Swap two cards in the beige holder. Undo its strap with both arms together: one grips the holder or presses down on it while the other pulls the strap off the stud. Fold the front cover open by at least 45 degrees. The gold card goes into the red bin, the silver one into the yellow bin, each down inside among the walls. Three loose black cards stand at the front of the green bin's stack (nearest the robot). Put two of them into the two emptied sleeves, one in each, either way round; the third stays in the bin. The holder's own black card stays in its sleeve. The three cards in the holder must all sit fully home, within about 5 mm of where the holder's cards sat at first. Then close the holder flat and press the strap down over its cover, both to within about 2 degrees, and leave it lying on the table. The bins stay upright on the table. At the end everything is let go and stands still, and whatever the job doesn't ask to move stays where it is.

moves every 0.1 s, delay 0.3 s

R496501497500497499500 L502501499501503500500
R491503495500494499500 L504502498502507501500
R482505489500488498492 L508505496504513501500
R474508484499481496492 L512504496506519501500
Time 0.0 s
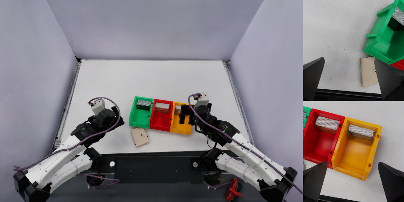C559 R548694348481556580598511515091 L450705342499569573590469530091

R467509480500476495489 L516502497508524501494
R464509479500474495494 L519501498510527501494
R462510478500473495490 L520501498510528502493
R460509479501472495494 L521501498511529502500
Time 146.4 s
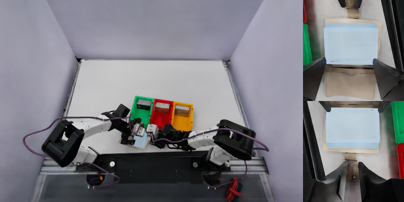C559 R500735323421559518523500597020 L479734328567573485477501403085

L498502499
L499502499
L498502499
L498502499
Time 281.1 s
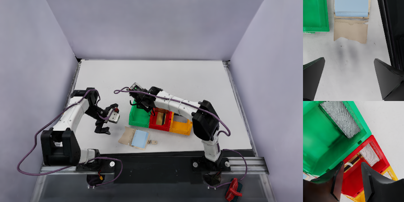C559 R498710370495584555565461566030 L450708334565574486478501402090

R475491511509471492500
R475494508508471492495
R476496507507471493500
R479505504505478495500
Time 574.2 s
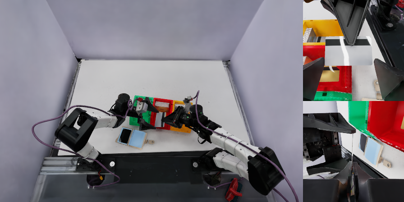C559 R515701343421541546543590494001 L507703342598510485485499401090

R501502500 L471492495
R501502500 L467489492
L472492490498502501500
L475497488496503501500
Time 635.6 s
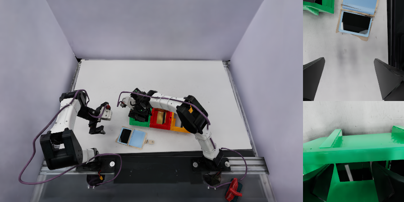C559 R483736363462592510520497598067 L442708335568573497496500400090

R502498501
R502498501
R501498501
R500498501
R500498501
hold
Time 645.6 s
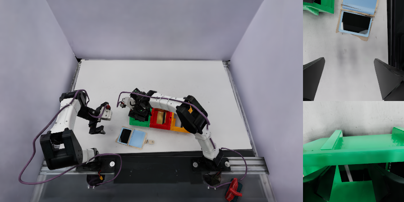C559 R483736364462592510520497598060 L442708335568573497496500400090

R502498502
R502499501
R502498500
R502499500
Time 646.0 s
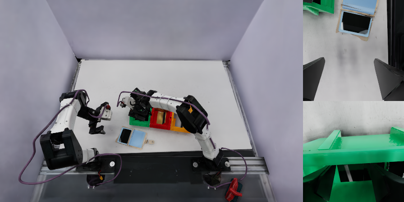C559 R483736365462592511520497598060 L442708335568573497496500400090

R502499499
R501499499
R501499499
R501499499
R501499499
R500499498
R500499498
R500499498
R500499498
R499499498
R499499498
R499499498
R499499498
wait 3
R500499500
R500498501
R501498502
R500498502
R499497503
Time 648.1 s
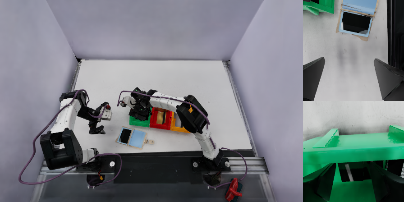C559 R484736365463592511520497598060 L442708335568573497496500400090

R499495504
R498493505
R497491506
R496489507502500503500
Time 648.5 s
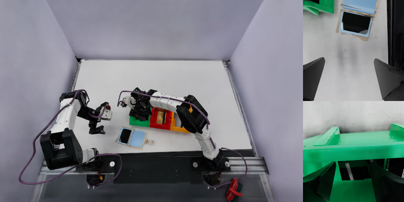C559 R485736364464593510520498598060 L442708335568573497496500400090

R496489507502500503500
R496488507502500503500
R495486507502500503500
R494487507503500504500
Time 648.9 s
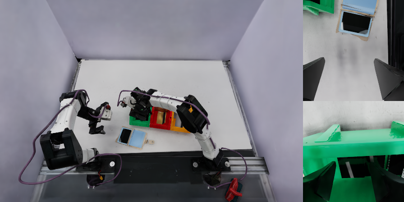C559 R485736364465593509520498598060 L442708335568573497496500400090

R494489507503500504500
R494490507503500504500
R494490506503500504500
R494490507503500504500
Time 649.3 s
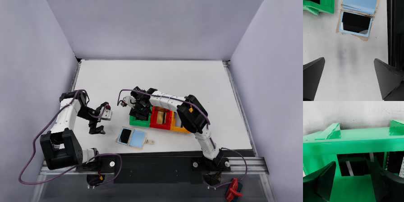C559 R485735364466594509520498598060 L442708335568573497496500400090

R495491506503500504500
R494491506503500504500
R494491505502500504500
R495492504502500503500
R496492503
R496492502
R497494501
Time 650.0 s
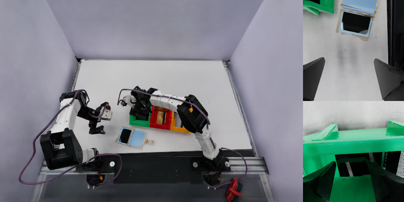C559 R485735365465593510520498598060 L442708335568573497496500400090

R498496500
hold
hold
R500502499
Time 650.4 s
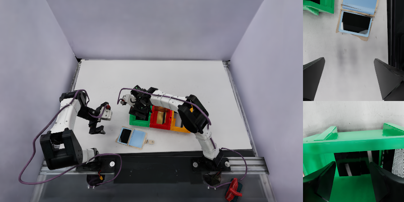C559 R484732366463592511520496598060 L442708335568573497496500400090

R500502499
R500502499
R500502499
R501503499
R501503498
R501503498
R501503498
R501503498
R501503498
R501503496
R500503495
R500504493499500499504
R501504492
R501504491498500500506
R501505490
R501505489
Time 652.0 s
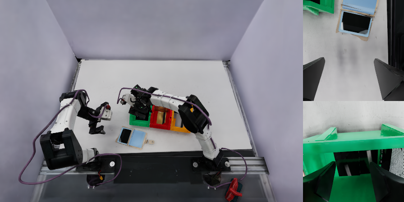C559 R484732366462592512520496598063 L442708335568573497496500400090

R500505490
R498504491
R497503492
R497503492
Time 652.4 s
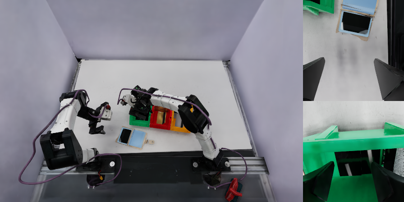C559 R485733365463592510520497598066 L442708335568573497496500400090

R498504492
R498505492
R498505492
R498504493
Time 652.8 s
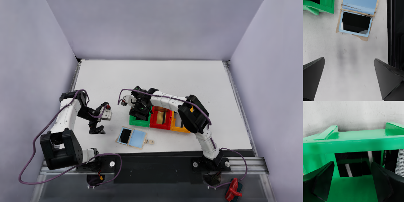C559 R484734365463592511520497598066 L442708335568573497496500400090

R498503492
R498503492
R498503492
R498503492
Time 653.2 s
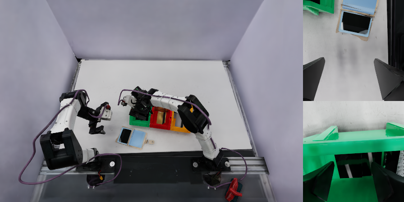C559 R484735365462592511520497598066 L442708335568573497496500400090

R499502493
R499500496
R499498499
R499497501
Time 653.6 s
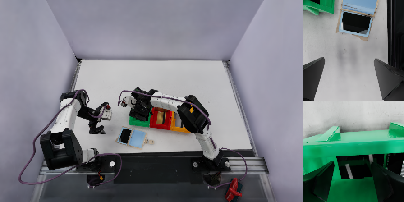C559 R484736364463592510520498598066 L442708335568573497496500400090

R499496501
R500497501
hold
hold
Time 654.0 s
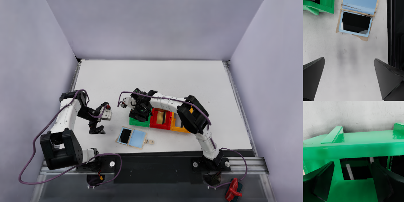C559 R484736363462592510520498598066 L442708335568573497496500400090

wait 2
R500502500
R500502500
R500503500
R500503500
R500504500
R500504500
R501505500
R501506499
R501507499
R501507499
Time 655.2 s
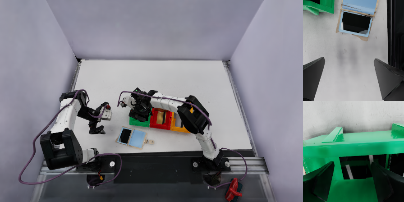C559 R484735364462592510520497598066 L442708335568573497496500400090

R500506500499500499500
R500506500
R501506499
R501506500
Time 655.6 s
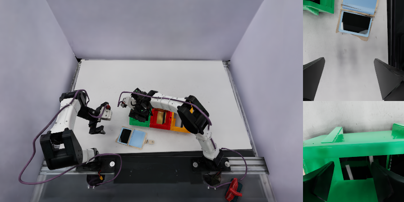C559 R484736363462592510520497598066 L442708335568573497496500400090

R501506500
R500506500
R501506500
R500506500
R500506500
R500505500
R500505500
R500503500
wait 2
R500502500
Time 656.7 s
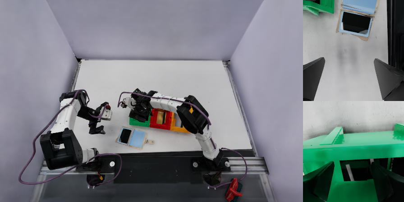C559 R484737363462592510520498598066 L442708335568573497496500400090

R500503500
R501503500
R501503500
R501503500
R501503500
R501502500
R501502500
R501502499
R500502500
R501502500
R501502500
R501502500
R501502500
R501502500
R501502500
R500502499
R500502500
R501502500
R500502500499500500500
R500502500498500500500
R500502500
R501502499
R501502499
R502502499
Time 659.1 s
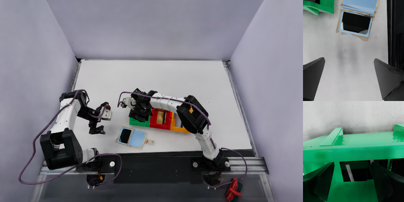C559 R484737363462592510520498598066 L442708335568573497496500400090

R502502499
R502502499
R501502498
R501502498
R501502499
R502502499
R502502499
R502502499
R502502499498500500495
R501502499498500500495
R501502498498500500494
R502502497
R502502498
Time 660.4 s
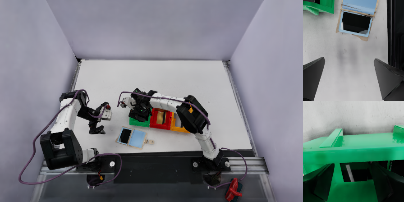C559 R483737364462592510520498598062 L442708335568573497496500400090

R502502497
R502502497
R502502496
R502502497498500499495
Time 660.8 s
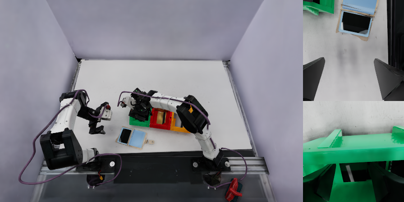C559 R483737364461592510520498598060 L442708335568573497496500400090

R502502497498500499495
R502502496498500499494
R502502496
R502502496
R502502495
R502502495498500499495
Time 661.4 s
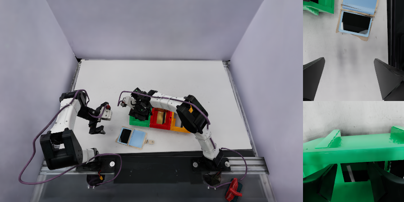C559 R483737365461592510521498598054 L442708335568573497496500400090

R502502495498500499495
R503502495498500499495
R503502495498500499507
R503502495
R503502495
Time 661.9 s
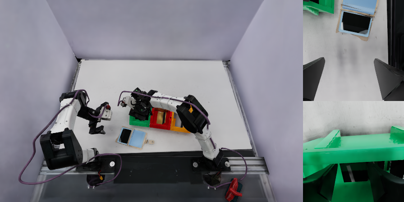C559 R483737365461592510521498598054 L442708335568573497496500400090

R502502495
R503502496
R502502496
R502502496
R502502496
R502502496
R502502496
R502502496
R502502496
R502501496
R502500497
R501499497
R501499498
R500497498
R499497499
R499495499
R499493499
R499492499
R499490500
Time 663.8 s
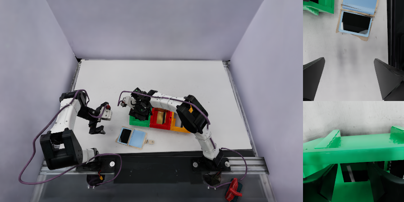C559 R483737365461592510521498598054 L442708335568573497496500400090

R500489501
R499487502
R499485503
R499484504
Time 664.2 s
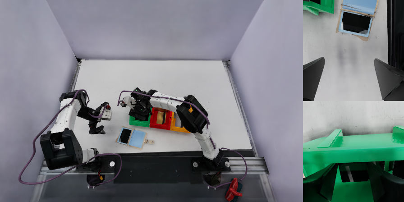C559 R483736363461592507520501598054 L442708335568573497496500400090

R498484506503500500500
R497484507504500501500
R497485508505500501500
R497485508505500501500
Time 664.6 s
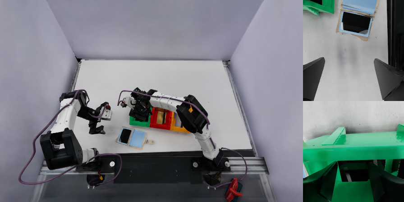C559 R484736362462592505520503598054 L442708335568573497496500400090

R497485508505500501500
R497485508505500501500
R497485508505500501500
R498486508505500501500
R499488507505501501500
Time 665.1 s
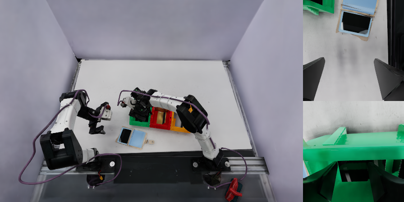C559 R484736362462592505520503598054 L442708335568573497496500400090

R498490507504501501500
R498490506504500501500
R498490506504500501500
R498492503503500502500
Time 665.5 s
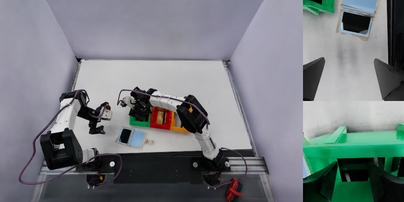C559 R484735362463593505520503598054 L442708335568573497496500400090

R497493502
R497494501
R497498500
R498502499
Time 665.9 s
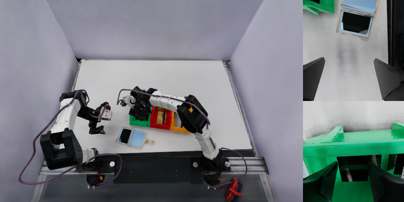C559 R484733364463593508521500598054 L442708335568573497496500400090

R498504499
R498503499
R499504499
R499504499
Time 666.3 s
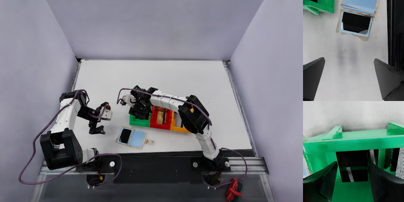C559 R484732364463592509521499598054 L442708335568573497496500400090

R500504498
R500503498
R500503498
R500502498
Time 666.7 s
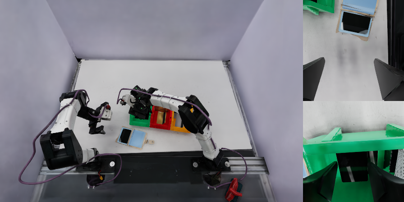C559 R483732364462592510521499598054 L442708335568573497496500400090

R500502498
R500497498
R500492498
R500486497
R500480497
R499475498
R498470499
R498467499
